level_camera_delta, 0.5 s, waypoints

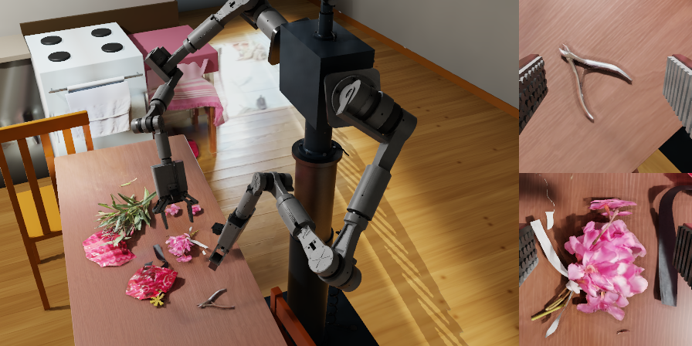R -254 1146 1390, 16 91 -37, -92 0 -40, 74. L -114 1103 1186, -35 92 15, 40 0 92, 65. Base. Camera 1261, 0 56 83, 100 0 0

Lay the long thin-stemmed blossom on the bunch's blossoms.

done
